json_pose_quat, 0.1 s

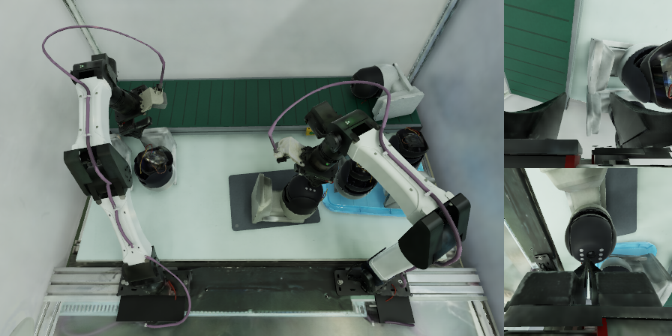R 225 -138 194, 1 36 -93, 99 -14 -5, 0. L 437 379 186, 23 -30 -93, -96 -23 -16, 77. Camera -175 8 951, 51 2 -86, 1 -100 -2
{"right": {"position": [0.225, -0.138, 0.194], "rotation": [0.136, -0.745, -0.641, -0.122], "gripper": 0.000}, "left": {"position": [0.437, 0.379, 0.186], "rotation": [0.047, 0.762, -0.618, 0.187], "gripper": 0.077}}

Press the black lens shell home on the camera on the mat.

{"right": {"position": [0.229, -0.135, 0.191], "rotation": [0.133, -0.742, -0.642, -0.142]}, "left": {"gripper": 0.076}}
